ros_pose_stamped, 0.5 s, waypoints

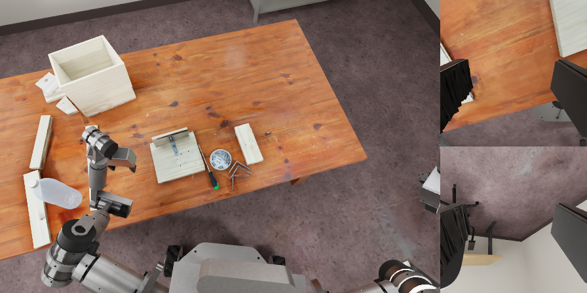R 279 -582 387, -21 -48 -85, 80 -58 13, 72. L 343 449 157, -1 0 -100, 1 -100 0, 72. Camera 52 52 1172, 38 3 -92, 10 -100 1
right_pose: {position: {x: 0.2794, y: -0.5815, z: 0.3868}, orientation: {x: 0.864, y: 0.423, z: -0.210, w: 0.176}}
right_gripper: {position: 0.0719}
left_pose: {position: {x: 0.3434, y: 0.4490, z: 0.1572}, orientation: {x: 1.000, y: 0.004, z: -0.005, w: 0.000}}
left_gripper: {position: 0.0718}

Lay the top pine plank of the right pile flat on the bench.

right_pose: {position: {x: 0.4155, y: -0.4895, z: 0.3827}, orientation: {x: 0.853, y: 0.451, z: -0.063, w: 0.255}}
